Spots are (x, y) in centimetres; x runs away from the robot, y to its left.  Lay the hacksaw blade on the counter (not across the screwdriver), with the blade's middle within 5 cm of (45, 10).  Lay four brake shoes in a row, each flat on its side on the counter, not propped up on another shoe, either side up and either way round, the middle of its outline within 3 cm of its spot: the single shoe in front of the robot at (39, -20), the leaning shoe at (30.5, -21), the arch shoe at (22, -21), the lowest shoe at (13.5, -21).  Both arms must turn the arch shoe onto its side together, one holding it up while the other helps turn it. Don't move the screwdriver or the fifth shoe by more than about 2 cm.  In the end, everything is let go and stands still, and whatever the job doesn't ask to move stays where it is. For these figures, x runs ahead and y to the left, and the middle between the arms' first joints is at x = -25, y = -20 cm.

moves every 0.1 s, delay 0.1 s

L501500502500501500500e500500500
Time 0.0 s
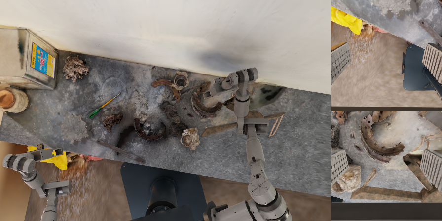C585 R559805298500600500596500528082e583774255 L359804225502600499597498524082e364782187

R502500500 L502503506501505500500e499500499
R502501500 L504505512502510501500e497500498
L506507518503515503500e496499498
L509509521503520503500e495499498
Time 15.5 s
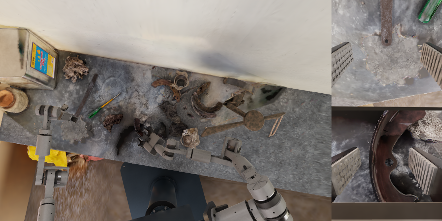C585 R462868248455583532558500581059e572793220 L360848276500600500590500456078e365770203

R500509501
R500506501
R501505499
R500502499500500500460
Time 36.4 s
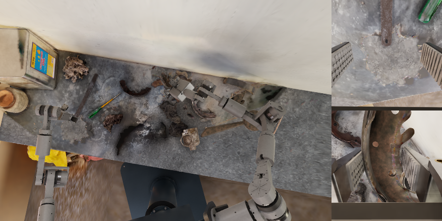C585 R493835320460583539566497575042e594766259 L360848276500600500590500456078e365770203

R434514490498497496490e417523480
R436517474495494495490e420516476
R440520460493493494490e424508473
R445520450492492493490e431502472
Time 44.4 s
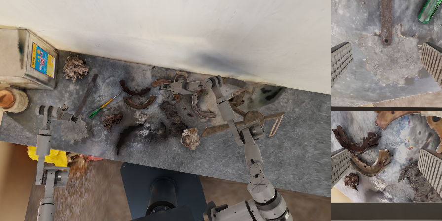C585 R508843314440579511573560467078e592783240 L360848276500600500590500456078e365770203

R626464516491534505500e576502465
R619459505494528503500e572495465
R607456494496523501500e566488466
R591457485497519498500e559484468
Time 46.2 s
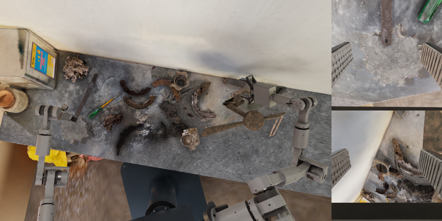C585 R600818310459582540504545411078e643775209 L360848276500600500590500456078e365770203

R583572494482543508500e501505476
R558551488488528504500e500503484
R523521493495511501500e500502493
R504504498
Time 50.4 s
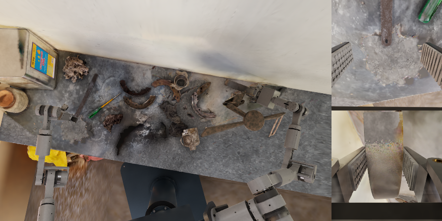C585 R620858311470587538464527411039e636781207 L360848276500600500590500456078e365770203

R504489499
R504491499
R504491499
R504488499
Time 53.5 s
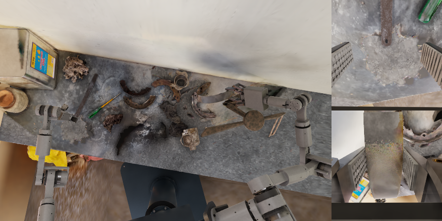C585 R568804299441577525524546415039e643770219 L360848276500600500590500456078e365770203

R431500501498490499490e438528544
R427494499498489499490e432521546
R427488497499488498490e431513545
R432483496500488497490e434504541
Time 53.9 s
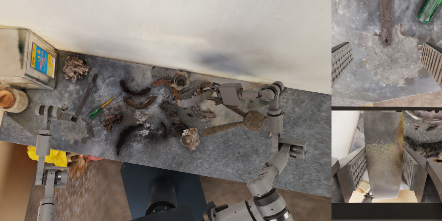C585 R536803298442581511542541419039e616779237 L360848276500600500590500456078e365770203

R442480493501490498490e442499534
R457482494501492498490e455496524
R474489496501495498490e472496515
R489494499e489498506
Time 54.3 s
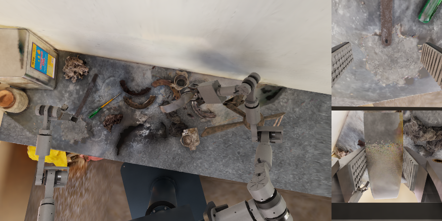C585 R521797296444582507551541424039e600779247 L360848276500600500590500456078e365770203

R497498500
R500500500
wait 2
R496501502e496500501
R486502506500498500490e484498506
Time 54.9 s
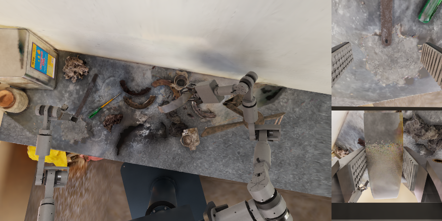C585 R521797296444582507551541424039e596778249 L360848276500600500590500456078e365770203

R473503511500494499490e469495512
R459504512500491497490e454490517
R446504509501487495490e441485518
R437503503502483493490e432478518
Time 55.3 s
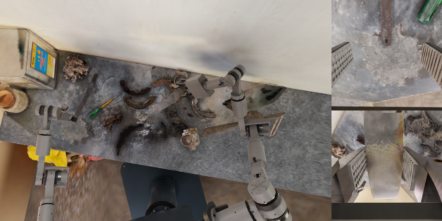C585 R502800301449586499565537434039e576772255 L360848276500600500590500456078e365770203

R432502494503479491490e427471515
R432500486505476488490e425464510
R437497478506473485490e426459505
R446493475507472483490e430455499
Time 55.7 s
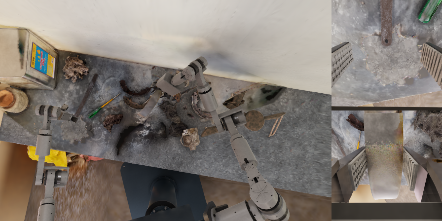C585 R479802297467594491588527460039e551761258 L360848276500600500590500456078e365770203

R457490475509473483490e437455493
R469488477510476483490e447460489
R479487482509479485490e457465488
R486488487507484488490e469472489
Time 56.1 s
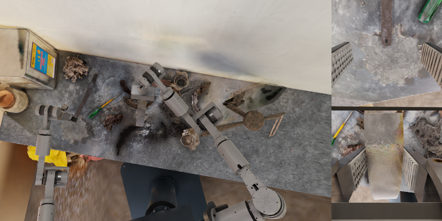C585 R466798288494600496600506497039e530746256 L360848276500600500590500456078e365770203

R492492493504491493490e482483493
R497496497502497498490e493494497
hold
hold
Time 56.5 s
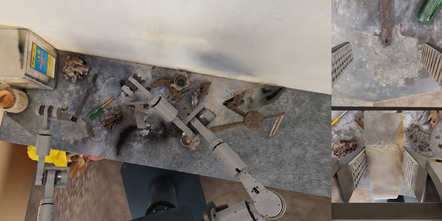C585 R464796286500600500600500504039e523740253 L360848276500600500590500456078e365770203

hold
hold
L500496500
L500492500
L500489500
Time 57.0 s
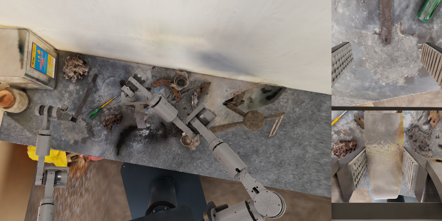C585 R464796286500600500600500504039e523740253 L359847275500600500590500456078e364769203

L500487501
L500489501
L500490501
L499491500
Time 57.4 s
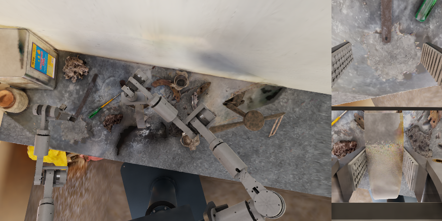C585 R464796286500600500600500504039e523740253 L359842275500600500590500456078e364769203

L500495500
L500498500
hold
hold
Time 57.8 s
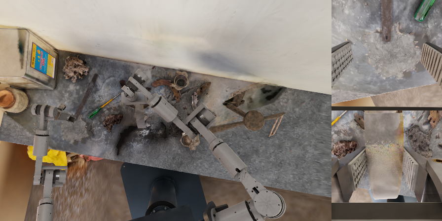C585 R464796286500600500600500504039e523740253 L359841275500600500590500456078e363769203

hold
L504502500500501499500e500501499
L517508498500502495500e502504497
L534514495501503489500e503508493
L549518492501504484500e504512489
L563519489501504480500e507515487
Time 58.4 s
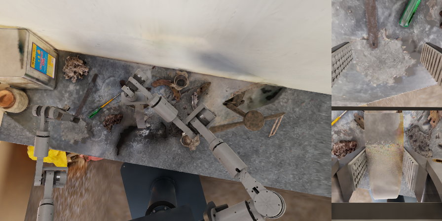C585 R464796286500600500600500504039e523740253 L372845273514599500587487453078e364772200

L575516487502504476500e509518484
L584510485502503472500e510520481
L589501484503502469500e511520479
L589490485504500468500e511521475
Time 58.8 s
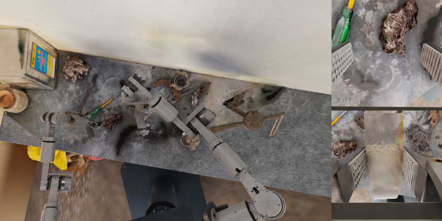C585 R464796286500600500600500504039e523740253 L408849268553585502573456447078e368779193

L585480485504498467500e512521473
L578469488504496467500e513520472
L568460492504493467500e514519471
L555453496504491468500e515518471
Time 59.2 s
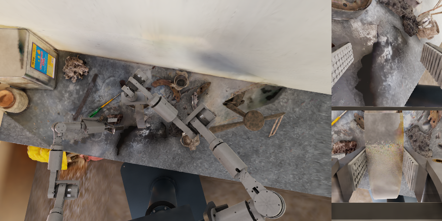C585 R464796286500600500600500504039e523740253 L442835263587548511546429447078e373787182

L541450499503490469500e514516472
L528450503502488471500e514514473
L516453506501488474500e513512474
L506458507501489477500e512509478
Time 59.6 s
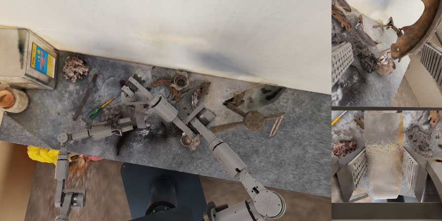C585 R464796286500600500600500504039e523740253 L455813264596507527520416450078e378793171

L499465508500489481500e510508480
L495473506500490485500e508506482
L494481504500493490500e506504487
L496490503500496494500e504502494
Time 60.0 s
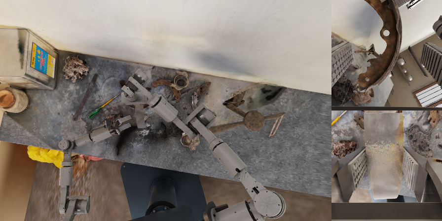C585 R464796286500600500600500504039e523740253 L454800267590484540507413451078e382796164

L499497501e502501498
hold
hold
hold
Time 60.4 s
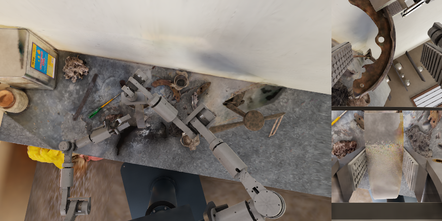C585 R464796286500600500600500504039e523740253 L454799268590483541506413451078e383796163

hold
L502499501499500500496
L504499502
L508499504499500500492
Re504495506 L510499506498500500494e493498504
Re505494507 L512499505498500500492e491497505
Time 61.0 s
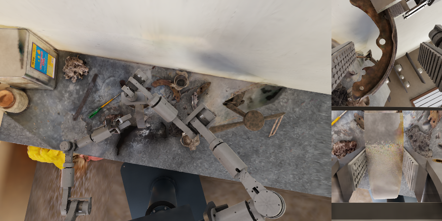C585 R464796286500600500600500504039e524740254 L457799269589484542506411454069e383796164

R501500502 L512500504498501500500
L512499505498500500492
L511498506498500500495
L512498505e495497507
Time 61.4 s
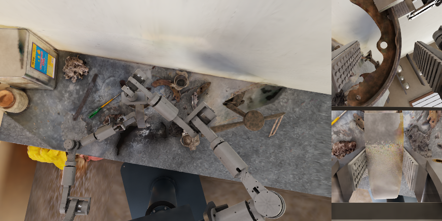C585 R465796286501600500600499505039e525739255 L461799272589485543506410456061e382795166

Re505493507 L512498506e493496508
Re505492508 L512500505
R502499502 L511498506
L507498503
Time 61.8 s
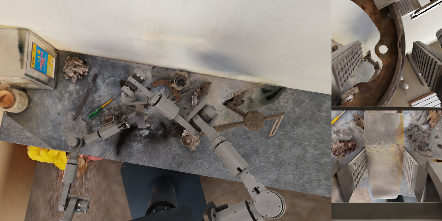C585 R465796286501600500600499504039e526738257 L465798274589485543506410456061e381795168

L505499501
L504499502e491497504
L503499502500500500460e491497503
Re502495504 L501502500499500500460
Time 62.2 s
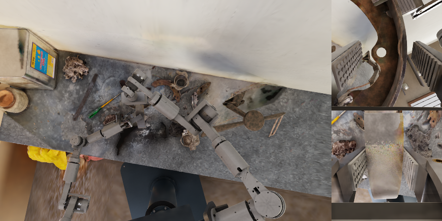C585 R465796286501600500600499505039e526738257 L468798274589484542505410456051e381794169

Re502495504 L500500500500500500460
L500500499500500500466
L500500500500500500466
L500500500500500500466
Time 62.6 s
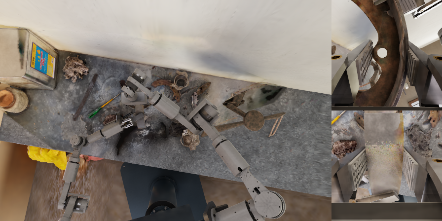C585 R465796286500600500600500505039e528738258 L468798274589485542505410456035e380794170

R499500500500500504490 L499500500500501504490
R499500500499501508490 L498501500499501508490
R500501501499502513490 L496501500499502513490
R500501500499503516490 L496500499499503516490e461486510
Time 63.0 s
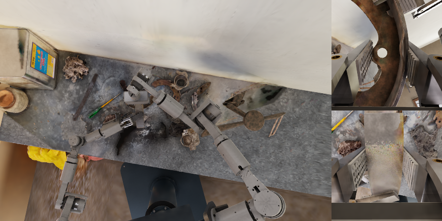C585 R464796286489599500599511503039e534745259 L467798275591495541515411456035e373791172

R501501500500503518490 L496499499500503518490e456480516
R501501500500504519490e539538499 L495501498500504519490
R501501500499504519490e539536495 L495500498500504519490
R503502500500503519490 L495500500500503520490
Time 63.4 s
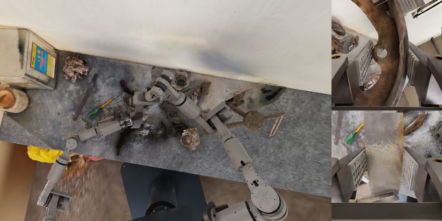C585 R463796286462592500592538499039e548760257 L465799274591521537537418456035e358783179

R501501500500503519490 L495500500501504520490
R501502499500504519490 L495499500501504520490
R501501499500504519490 L495497501501503520490
R502501499500503519490 L496498500501503520490
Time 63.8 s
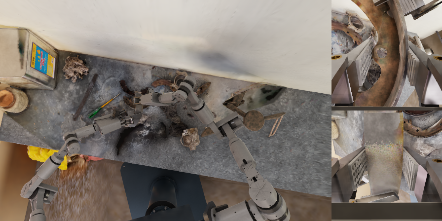C585 R463795286437577504577563495039e561776248 L463798275582546534557433453035e350771191

R501502498501503519490 L496497501502504519490
R501502498501504518490 L497496501502504518490
R502502497500502511490 L498496502502502511490
R501502498500501510490e517513481 L499497501502502510490
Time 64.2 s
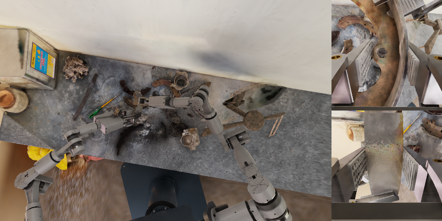C585 R463795286419558509558581494039e571788234 L461798275569565531570451449035e351760203

R499500499501502513490e520515476 L497498501502503514490
R501501498500502512490 L498497501502502512490
R501501497500502511490 L499496501502502511490
R500501498501502511490 L499497501502502512490
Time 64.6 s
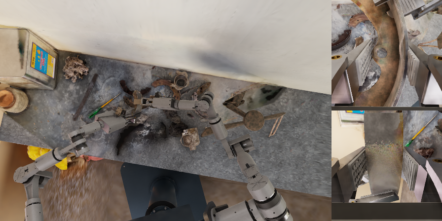C585 R463794286411544512544590494039e575792226 L460798275559575531576463446035e354754209

R500501498501502511490 L500497501502502511490
R500502498500501508490e514504489 L500498500501502507490
R500501498500501508490e515503492 L499498501501502507490
R500501498501501509490 L499498501502502510490
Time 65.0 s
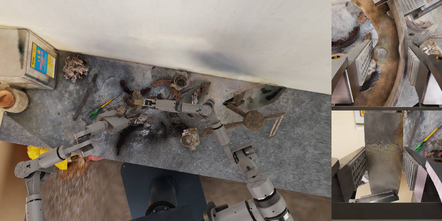C585 R463794286406529515529596496039e578796217 L459797275547582532579477443035e359748215

R500500499501501510490 L500497501502502510490
R500500499501501509490 L500497501502502509490
R500500499501501510490e507503487 L500497501502502510490
R500501498501502510490e507503488 L500497501502502510490e518491511
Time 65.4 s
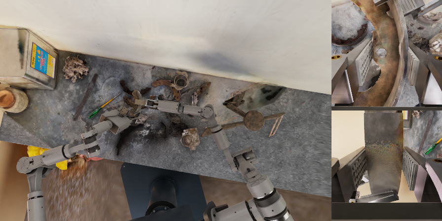C585 R463793287403515518514599498039e579797211 L459796276535588533580490440035e364743220

R500501497501502510490 L500497501502502510490e519491510
R500501498500501507490 L500498500501501506490
R499500499500500506490 L501497500502501506490
R499499500501501509490e501501495 L499498500502502509490
